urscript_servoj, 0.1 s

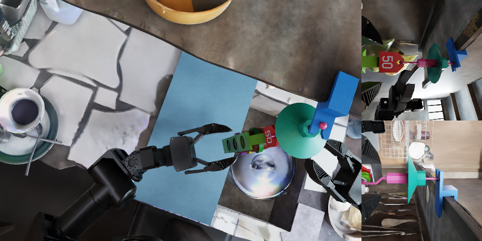R joints -16 -40 -3 -141 -73 34 26, 365 -41 711, 26 93 25, 96 -26 -1, 45. L joints 28 42 14 -146 56 -1 -30, 332 117 631, 46 -80 38, -87 -50 1, 58. Camera 217 299 1380, 16 -7 -98, 33 -94 12
servoj([-0.2871, -0.6930, -0.0548, -2.4562, -1.2802, 0.6010, 0.4593]) # right
rq_move(132) # right
servoj([0.4941, 0.7307, 0.2460, -2.5464, 0.9832, -0.0195, -0.5243]) # left
rq_move(100) # left

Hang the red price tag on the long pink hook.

halt
